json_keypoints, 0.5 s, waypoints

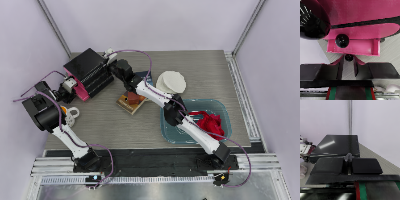R 499 282 200, 64 76 5, 77 -64 -1, 0. L 408 483 42, 73 -38 -57, -60 -75 -26, 30. Camera -182 17 951, 51 0 -86, -1 -100 -1
{"right": {"points": [422.2, 190.8, 193.4, 491.7, 288.9, 200.0, 507.0, 276.1, 199.8]}, "left": {"points": [320.2, 529.2, 109.9, 392.6, 464.1, 35.4, 422.8, 502.0, 48.5]}}

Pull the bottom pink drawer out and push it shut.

{"right": {"points": [420.8, 189.6, 173.4, 490.2, 287.9, 170.0, 505.6, 275.1, 169.9]}, "left": {"points": [310.6, 534.4, 111.1, 385.4, 478.0, 33.4, 409.8, 508.1, 45.6]}}
